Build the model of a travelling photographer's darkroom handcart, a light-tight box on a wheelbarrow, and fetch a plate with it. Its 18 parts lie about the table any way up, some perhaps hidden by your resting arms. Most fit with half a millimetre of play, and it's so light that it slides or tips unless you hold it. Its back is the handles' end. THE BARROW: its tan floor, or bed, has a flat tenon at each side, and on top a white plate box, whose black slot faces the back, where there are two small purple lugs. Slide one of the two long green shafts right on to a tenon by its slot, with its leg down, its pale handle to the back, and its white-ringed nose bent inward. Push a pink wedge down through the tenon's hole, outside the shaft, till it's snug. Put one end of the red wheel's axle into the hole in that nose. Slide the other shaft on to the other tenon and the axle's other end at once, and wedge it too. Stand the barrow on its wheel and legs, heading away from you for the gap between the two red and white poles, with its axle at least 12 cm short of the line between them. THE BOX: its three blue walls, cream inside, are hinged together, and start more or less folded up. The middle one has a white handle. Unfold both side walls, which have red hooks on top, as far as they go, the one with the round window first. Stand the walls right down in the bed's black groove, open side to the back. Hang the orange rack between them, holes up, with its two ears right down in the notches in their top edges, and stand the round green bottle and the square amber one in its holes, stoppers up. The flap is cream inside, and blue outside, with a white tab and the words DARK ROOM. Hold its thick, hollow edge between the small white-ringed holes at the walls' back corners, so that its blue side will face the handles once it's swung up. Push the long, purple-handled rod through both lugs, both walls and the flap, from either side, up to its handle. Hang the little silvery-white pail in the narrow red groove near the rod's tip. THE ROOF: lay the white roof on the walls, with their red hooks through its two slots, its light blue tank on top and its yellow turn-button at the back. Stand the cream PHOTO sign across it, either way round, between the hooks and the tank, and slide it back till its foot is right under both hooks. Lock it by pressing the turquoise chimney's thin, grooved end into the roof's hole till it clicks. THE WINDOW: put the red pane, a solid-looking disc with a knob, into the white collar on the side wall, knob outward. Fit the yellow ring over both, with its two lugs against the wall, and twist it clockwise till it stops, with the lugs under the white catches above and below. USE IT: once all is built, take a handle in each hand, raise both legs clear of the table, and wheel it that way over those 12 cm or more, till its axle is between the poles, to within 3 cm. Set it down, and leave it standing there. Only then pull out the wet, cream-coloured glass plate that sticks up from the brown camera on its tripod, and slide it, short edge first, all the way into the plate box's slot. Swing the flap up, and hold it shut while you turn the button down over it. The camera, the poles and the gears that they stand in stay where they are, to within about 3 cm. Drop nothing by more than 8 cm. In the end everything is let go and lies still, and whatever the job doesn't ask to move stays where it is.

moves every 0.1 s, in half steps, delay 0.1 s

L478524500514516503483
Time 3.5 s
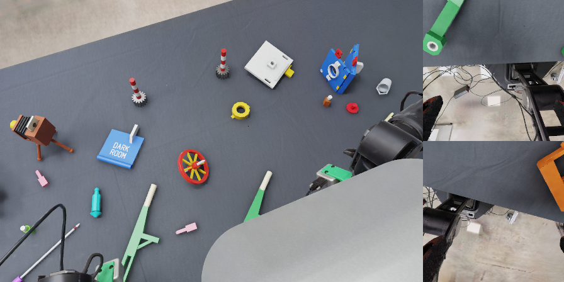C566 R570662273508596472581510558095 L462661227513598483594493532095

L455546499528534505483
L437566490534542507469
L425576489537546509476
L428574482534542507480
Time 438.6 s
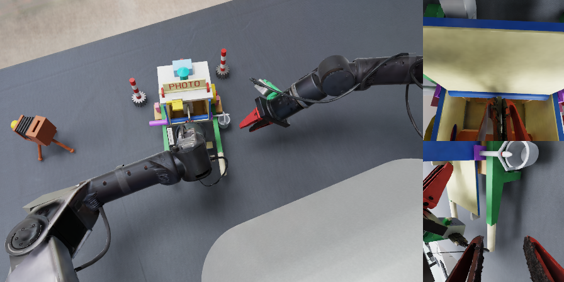C566 R520669329431571485570570512032 L483676339490571570401500486003

hold
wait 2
L498500506
L496500509
L497500512
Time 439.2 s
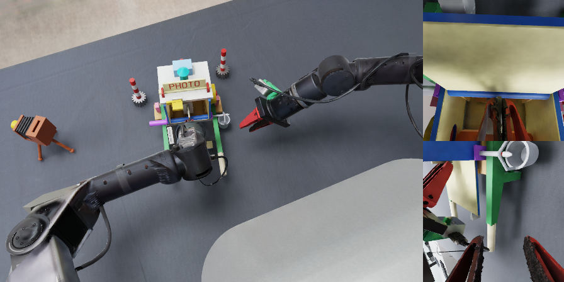C566 R520669329431571485570570512032 L483676339490571570401500486003

L497500512
L498500510
L499500508
L499500504
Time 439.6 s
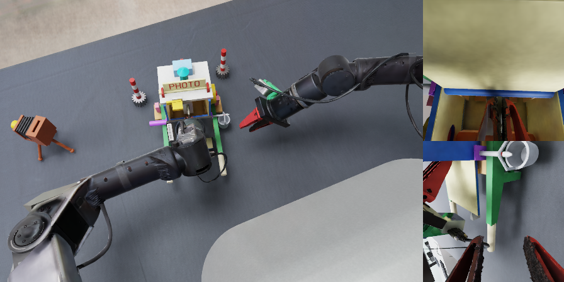C566 R520669329431571485570570512032 L483676342490571570401499486003

hold
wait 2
L499500504
L497498507
L498498510
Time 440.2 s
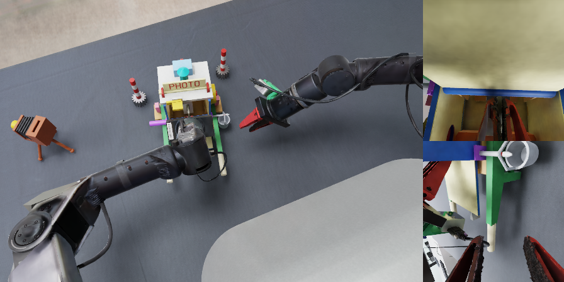C566 R520669329431571485570570512032 L482676342490571570401500486003

L497498512
L498500510
L498500510
L499500508
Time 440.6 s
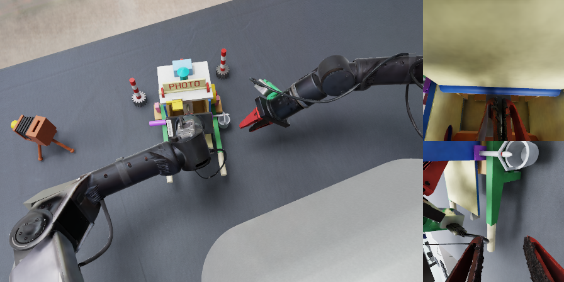C566 R520669329431571485570570512032 L482676344490571570401500486003

L500500506
hold
hold
hold
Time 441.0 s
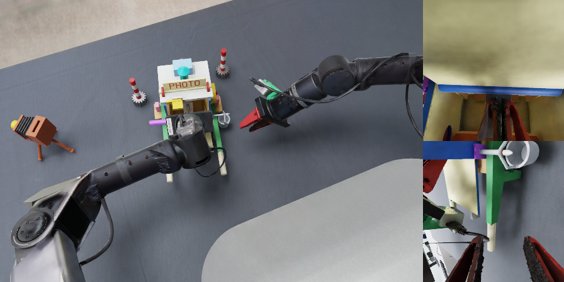C566 R520669329431571485570570512032 L482676345490571570401500486003

hold
R493486495495506517500 L500500500501500498514
R486472492493512534500 L500500500501500498512
R492460503494520543500 L498500499500500500508
R494456509494524547500 L493502497
R505448526500532548495 L494486483
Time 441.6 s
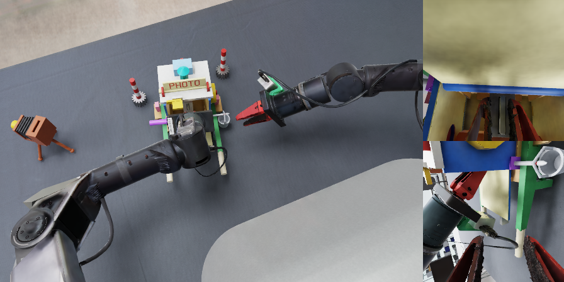C566 R516660331414550492550586504032 L483676345491571570401501487014

R514450536502536544495 L496470466
R526452543504534543494 L492464449491500494500
R520478525504526521500 L486480466491500494500
R523482529502532516500 L476480464490500494500
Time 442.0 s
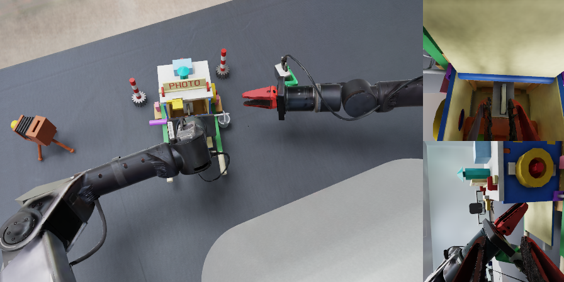C566 R518649339403521514521598499026 L484670339493572569401502488014

R531474541503546520500 L478492431470506473500
R546478553505554519500 L475494408456512454500
R552498547508554507493 L479480403456510443500
R549512539505554498493 L497470400458506438500
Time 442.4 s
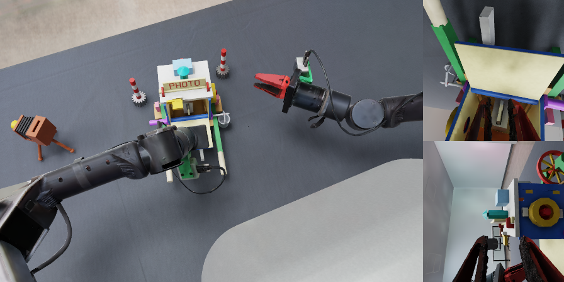C566 R525644349411507546508600501023 L484669324517585549403524492014

R530536516498548484490 L531454401464504434496
R510554497494542472493 L547442405468502431500
R468556468486522466493 L558430415472498426500
R437552449480508464500 L560424427472492424500
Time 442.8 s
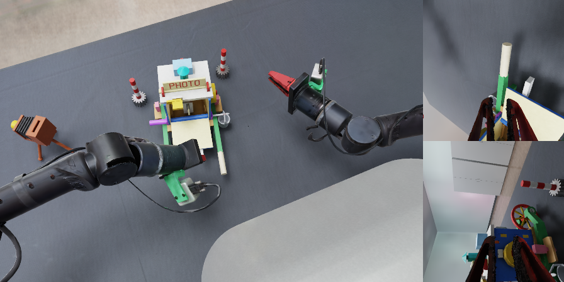C566 R533650355433515572520598499013 L492660307555578528421560487011

R417534438480494470500 L553418444474486425500
R405520436480486475500 L548416455473482427500
R403508441477484478500 L532422479473474429500
R400500444473484481500 L524428494472468430500
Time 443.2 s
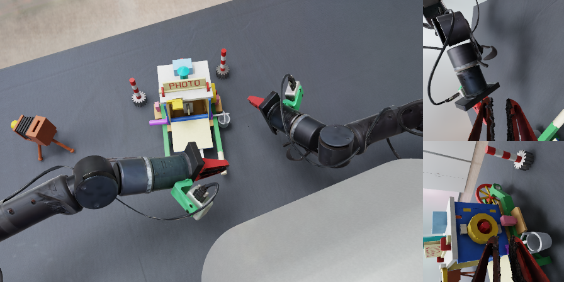C566 R519661343441545567547587482007 L506639296589537526472590468011

R399478455470492484500 L507450514470460436500
R403464463463500485500 L497466525468458440500
R420446485463512489500 L481500537463450448495
R440436504469522492500 L473528545460446456495
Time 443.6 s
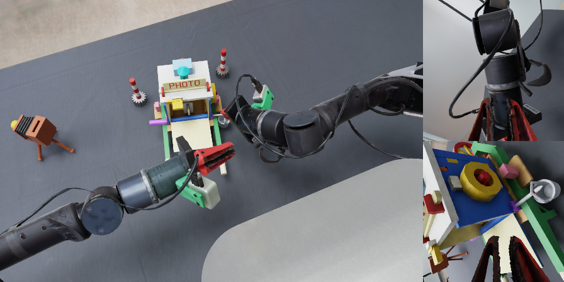C566 R503659334448568551557572462007 L507627301588503548524584452009

R467448513479522494500 L462570547450440463500
R480460513486518497500 L458596539451440472500
R491482507494508498500 L461616527452444481500
R495494502 L460630518452448489500
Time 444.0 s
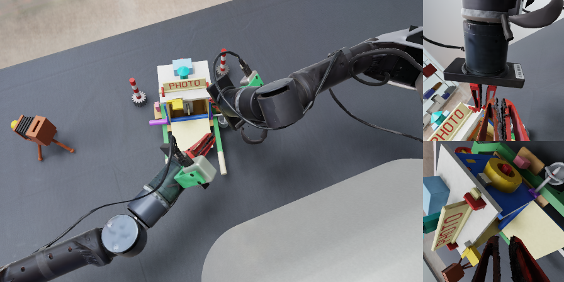C566 R497650337457577547553564444007 L496640312559505581564559450002

L462636504456452497500
L463636496458454502500
L463628489460458508500
L465618486464460509500
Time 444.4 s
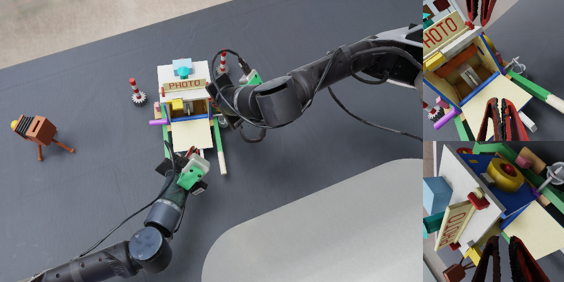C566 R497649337457577547553564444007 L486666314527530592581545462002

L474588485473470508500
L484566485480480507500
L495534491490492503500
L503516493
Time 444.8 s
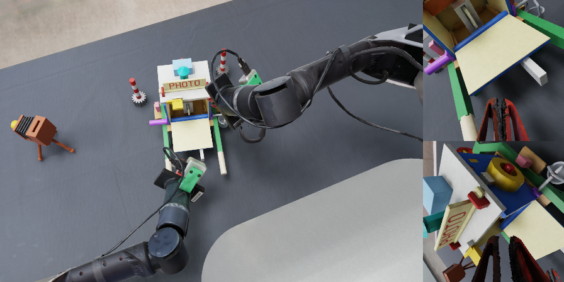C566 R497650337457577547553563444007 L480681312506545589584545471002

L502508494
L502508494
L502508494
L500508494
L501504496
hold
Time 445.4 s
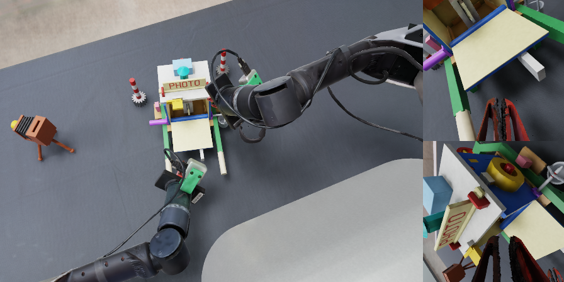C566 R497650337457577547553563444007 L480682312506546588585545471002

hold
hold
L501506513
L503508529
L505512541
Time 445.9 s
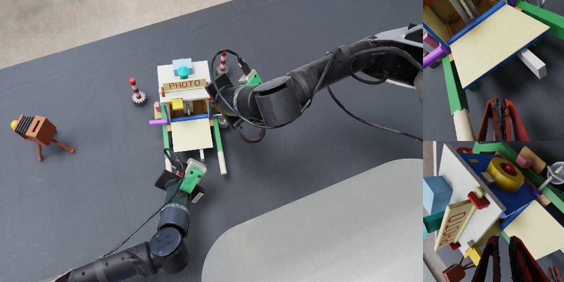C566 R497650337457577547553563444007 L480684313506548588584545470002

L509512547
L508492538503500499500
L508474527503498497500
L503446520509496489500
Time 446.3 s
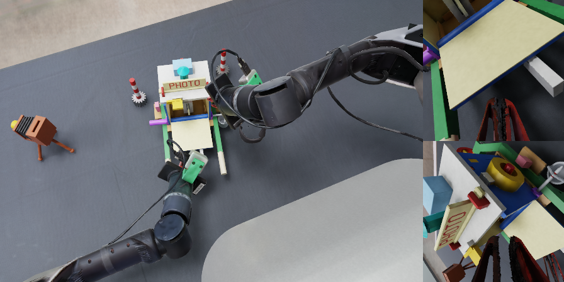C566 R497650337457577547553563444007 L481686319505548588585544471002

L498428516512494481500
L494420526517492474500
L490422535518488471500
L489428548519488469500
